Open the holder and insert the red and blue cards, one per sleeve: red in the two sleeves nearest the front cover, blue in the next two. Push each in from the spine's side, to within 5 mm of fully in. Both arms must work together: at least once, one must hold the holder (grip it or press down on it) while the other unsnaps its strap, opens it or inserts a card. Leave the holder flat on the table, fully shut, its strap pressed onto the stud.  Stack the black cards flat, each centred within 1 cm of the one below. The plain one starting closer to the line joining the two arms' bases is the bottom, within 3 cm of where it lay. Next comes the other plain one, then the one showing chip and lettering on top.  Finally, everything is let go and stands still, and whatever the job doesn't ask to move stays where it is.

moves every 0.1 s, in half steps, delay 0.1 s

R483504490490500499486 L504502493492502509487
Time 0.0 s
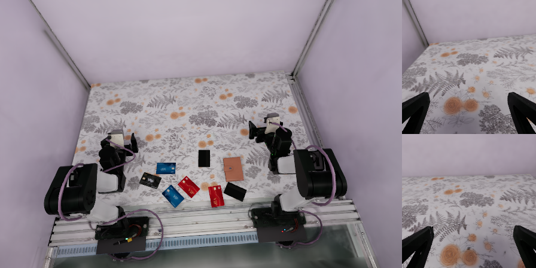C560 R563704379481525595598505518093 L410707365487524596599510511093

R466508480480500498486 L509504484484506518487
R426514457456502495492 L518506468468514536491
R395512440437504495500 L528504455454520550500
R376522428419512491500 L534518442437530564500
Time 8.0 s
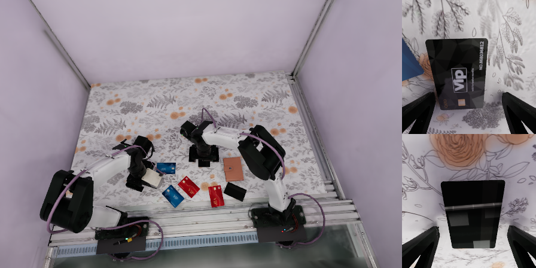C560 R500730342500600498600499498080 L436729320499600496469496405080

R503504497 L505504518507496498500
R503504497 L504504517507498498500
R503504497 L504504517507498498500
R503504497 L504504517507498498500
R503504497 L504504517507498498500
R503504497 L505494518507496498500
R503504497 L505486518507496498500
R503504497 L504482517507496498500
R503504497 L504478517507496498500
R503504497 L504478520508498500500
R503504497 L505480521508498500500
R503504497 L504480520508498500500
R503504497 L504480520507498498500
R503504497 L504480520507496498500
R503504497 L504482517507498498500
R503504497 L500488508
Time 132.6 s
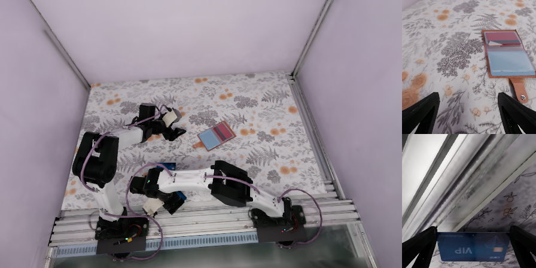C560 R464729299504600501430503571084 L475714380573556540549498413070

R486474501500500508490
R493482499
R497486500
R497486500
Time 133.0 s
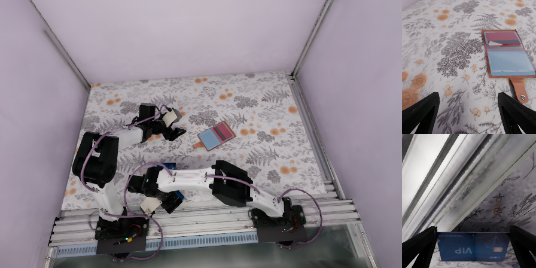C560 R462727299502600501430501571084 L475714380573556540549498413070

R496486499
R496488499
R497492500
hold
hold
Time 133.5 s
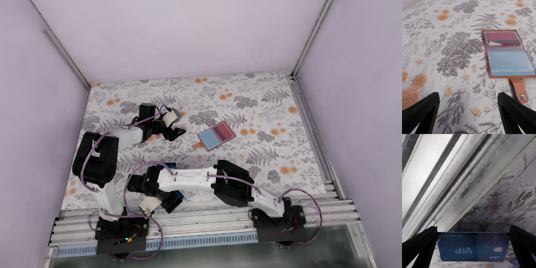C560 R462725299501600501430499571084 L475714380573556540549498413070

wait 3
R501494501500502500490
R503486503500504500490
R515478519501526499490
R529470537501546496490
R548470563503576497490
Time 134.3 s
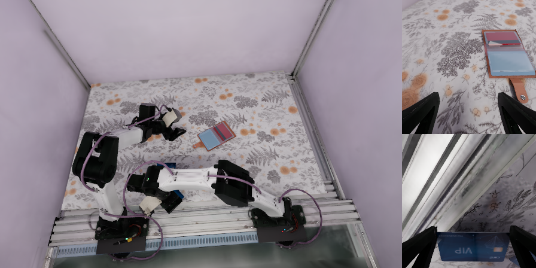C560 R462724300501600501432500574084 L475714380573556540549498413070

R565474583504600496490
R577484597505614494490
R584496595507620490490
R584504589508622488490
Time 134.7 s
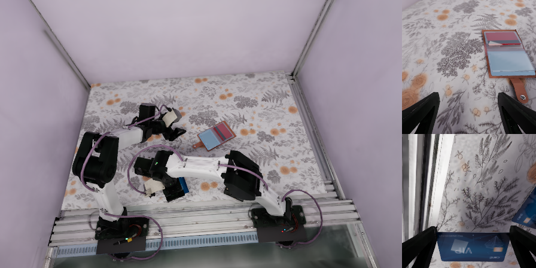C560 R469717311500600502469499595084 L475714380573556540549498413070

R585508585508622488490
R586504586511622488490
R586500589512624489490
R587498592514624491490
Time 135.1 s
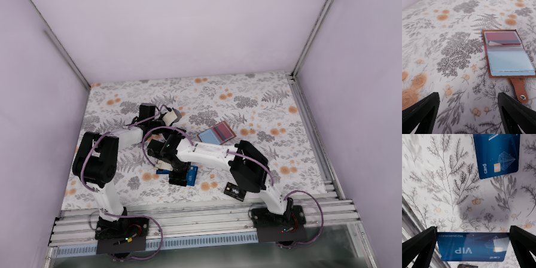C560 R479716324504600502525497597084 L475714380573556540549498413070

R588502591514624491490
R591508588515622489490
R591510588515622489490
R590514585517622491490 L512504489
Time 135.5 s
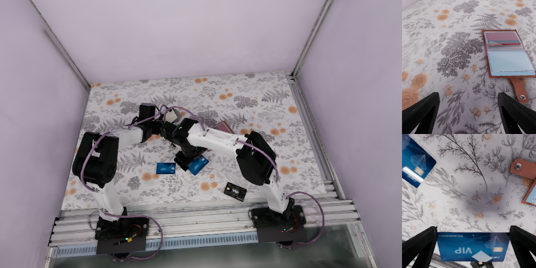C560 R490714339506600504574493567084 L475714380573556540549498413070

R592516586517622491490 L526508478
R592518586519622491490 L556516453
R591518588521622492490 L582516437
R588518588522622493490 L594510432507498498500
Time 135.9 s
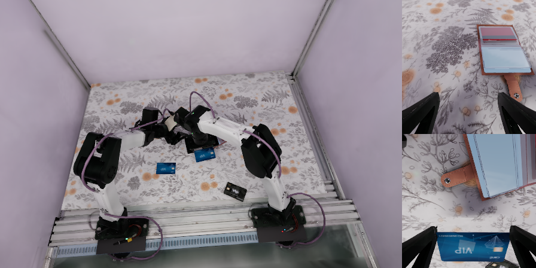C560 R501714352510599505598490516084 L479718375573558537549496413070

R586520589522622493490 L591500442510496498500
R582522594524622495490 L564500471513492495500
R577522600527620494490 L542508487510490495500
R573532596525616493490 L519510503508490497500
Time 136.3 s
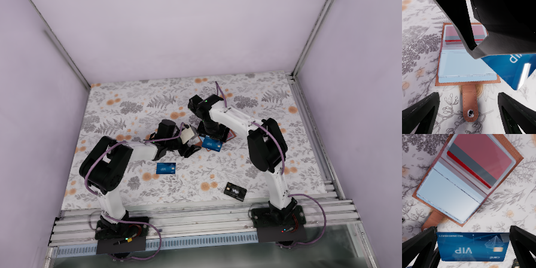C560 R513713364512599507591492459084 L493722362574558535545496411070

R575544587521612492490 L505514515507490498500
R557556562515588492490 L499514516503492500500
R540560542511566491490 L498518511
R521558522507540490490 L496516507
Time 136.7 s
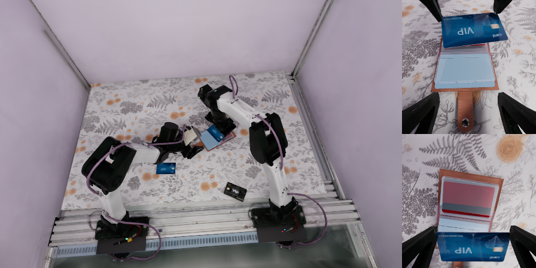C560 R521714376515598510561498421084 L495722362574555539548498412070

R511556512505524488490 L497514506
R510550509502514489490 L499516504
R513546506501510487490 L499516504
R513546504499506486490 L497514503
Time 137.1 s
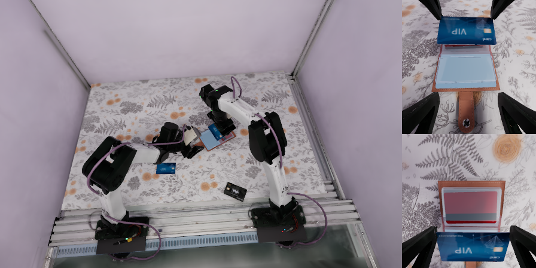C560 R522716378515598511551501414084 L495722363573555540549498413070

R514546502499506486490 L499508501
R514546502499504486490
R514544499498504487490
R514542496495502487490
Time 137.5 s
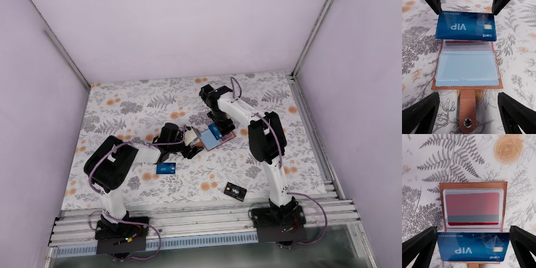C560 R522717378516598512550502413084 L495724363573556540549498413070

R510530495497502492490
R506512497
hold
R500492500
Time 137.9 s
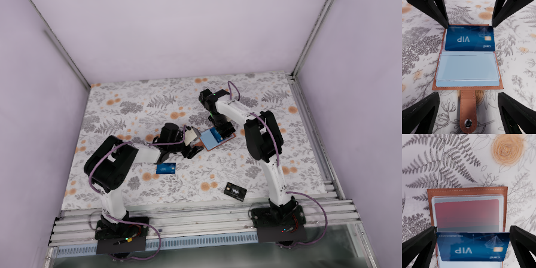C560 R524723378521597509549498413084 L495724363573556540550498413070

R499490501
R499490501
R497490500
R499492501
R499492501
R497492503
R499492501
R499492501
R503492508500496500490
R506494514501496499490
R509494519501494499490
R511494521501494499490
R511498518501494499490
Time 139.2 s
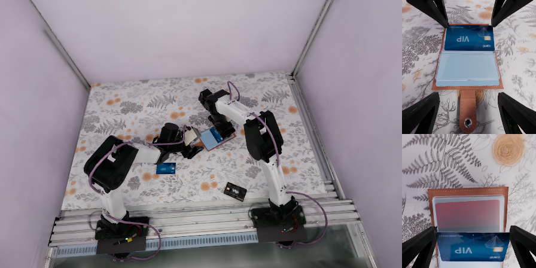C560 R523722378521597510549498413084 L495724363573556540550498413070

R509502514
R505506510
R500506506
R499508504
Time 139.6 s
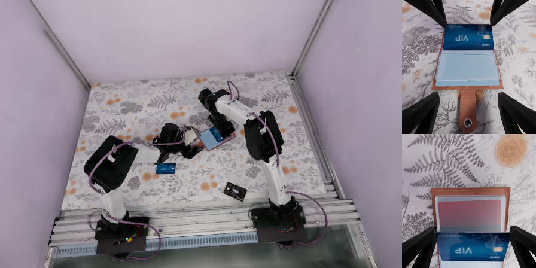C560 R523722379521597511551498414084 L495724363573556540550498413070

R500510503
R503510506
R503510506
R504510504
R504510504
R504510504
R503510503
R503510503
R503510503
R501510501
R501508501
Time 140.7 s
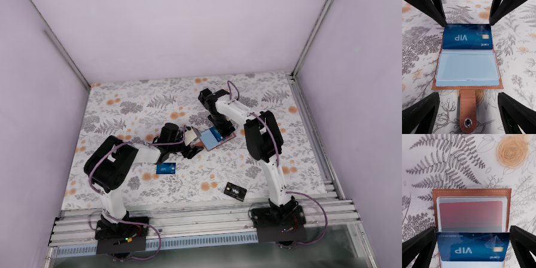C560 R523722379522597511551499414084 L495724363573556540550498413070

R501506501
hold
hold
hold
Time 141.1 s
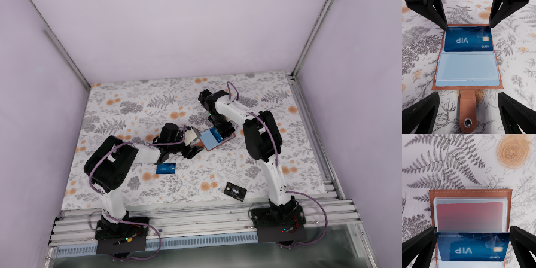C560 R523724379522597510551497414084 L495724363573556540550498413070

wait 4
R504494504
R510488509
R510492509
R509498505
R504504496
R498506490
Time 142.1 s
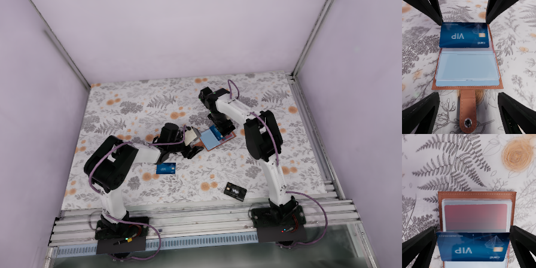C560 R523722381521597512552499414084 L495724363573556540550498413070

R495508490
R495510490
R498510490
R498510490
R498508490
R499508489
R499508489
R499508489
R501508490
R500508492
R501506493
R501504496
R503502497
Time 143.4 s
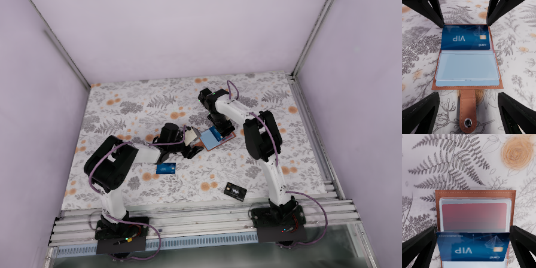C560 R523723380522597511552498414084 L495724363573556540550498413070

hold
hold
hold
hold
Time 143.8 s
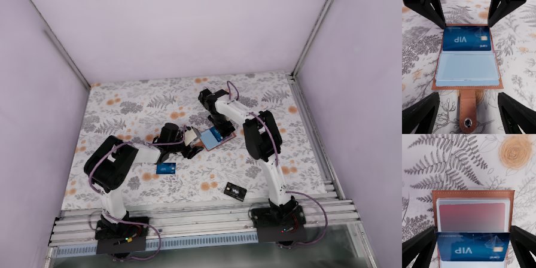C560 R523723380522597511551498414084 L495724363573556540550498413070

R500498500
R500498497
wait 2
R499494501
R499494501
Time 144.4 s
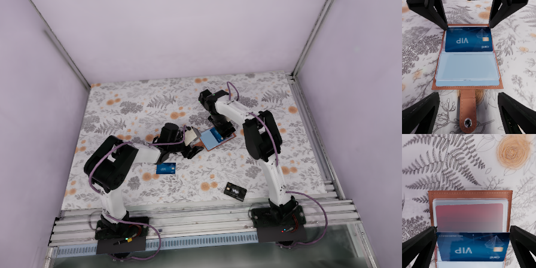C560 R524724379523597510551497414084 L495724363573556540550498413070

R499494501
R499494499
R499492501
R499492501
R499492501
R499492501
R499492501
R499492501
R499492501
R499490504
R499488507
R503486508
R506484514
R506484514
R506486514
R505488513
R499490510
R493490507
R493492507
R493494507
R495494506
R495494506
R495494506
R495494506
R495494506
R495494506
R496494507
R496494507
R497496506
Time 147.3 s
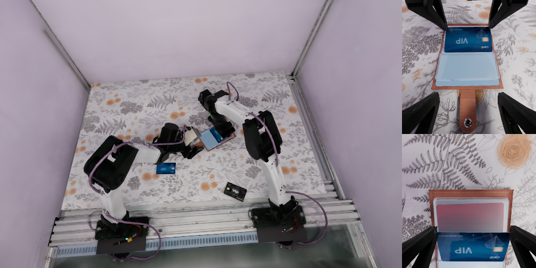C560 R523724379522597510551497414084 L495724363572556540550498413070

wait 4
R501504499
R501508499
R501510499
R501512499
R501514499
R503516497
R504518496
R504518496
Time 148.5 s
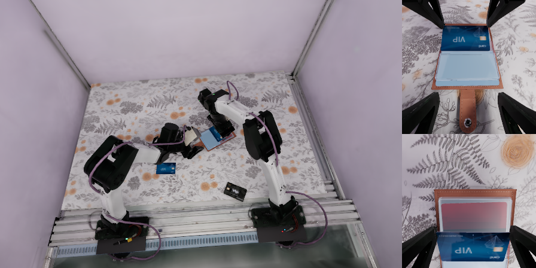C560 R523723380521597512551499414084 L495724363572556540550498413070

R504518493
R504518493
R505518491
R505518491
R505518491
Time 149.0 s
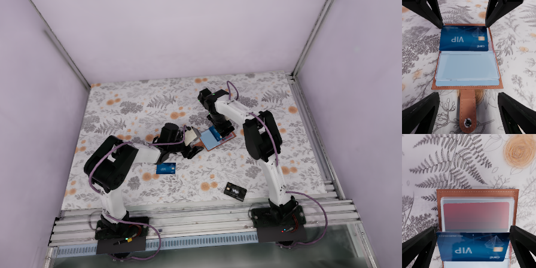C560 R522723380521597512551500414084 L495724363572556540550498413070

R505516491
R504512496
R503508497
R501506499
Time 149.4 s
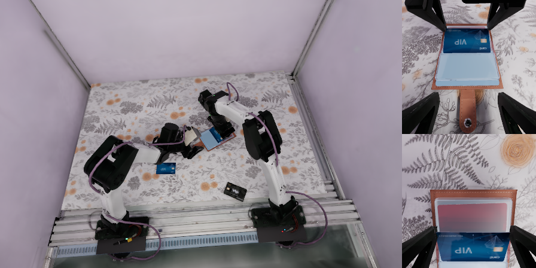C560 R523725379522597511551498414084 L495724363572556540550498413070

R500504500
R500504500
R501504499
R501504499
R500504500
R500504500
R500504500
hold
hold
hold
R499504501
R499506501
R499506501
R500506500
R500506500
R501506499
R500506500
R501506499
R500506500
R500506500
R500506500
R501504499
R500504500
R501504499
R501504499
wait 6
L509508508
L518516516500498500500
L525520520
L528516526
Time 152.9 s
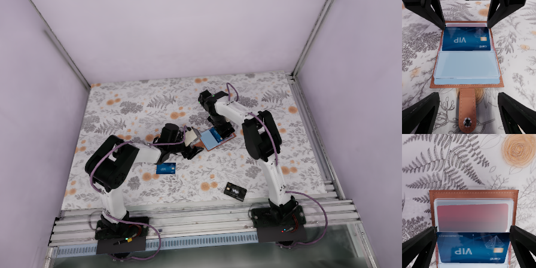C560 R523725380522597511551498414084 L495726363572557539549497413070

R496500496501500496490 L527504527507498498500
R490498491504500493490 L520502526508496497500
R484498488503500494490 L511504524507494498500
R478498485500500497490 L508506521507494498500
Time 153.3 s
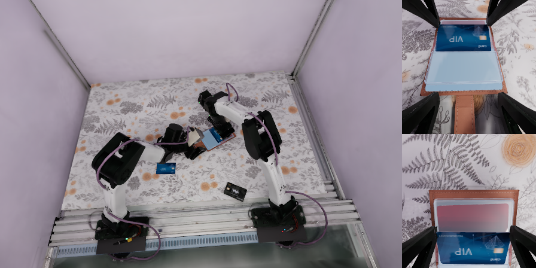C560 R523726380523597512551498414084 L498728364573557538548497412070

R472500480496500504490 L505506518503494500500
R465502476492498512490 L505506515
R458502472489498515490 L504506514
R450504468488496519490 L504506514
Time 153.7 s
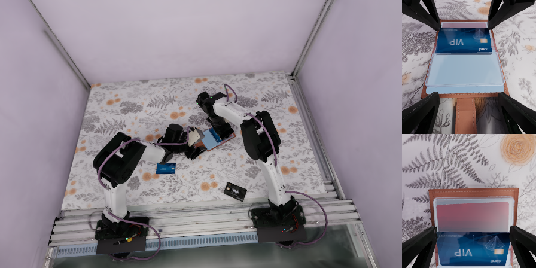C560 R522726379524596512550499413084 L498728365573556539548498413070

R447504466487496520490 L504504514
R443506465484496523490 L504504514
R440504462485496522490 L504506514
R442502463490496517490 L503506511
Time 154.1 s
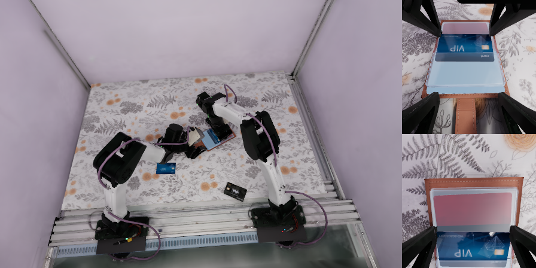C560 R520727377519598509550498413084 L498728365573556540549498413070

R453496471492496515490 L502506510
R463494475493496510490 L503506508
R468494476491496516490 L502506507
R468494476488496519490 L502506507
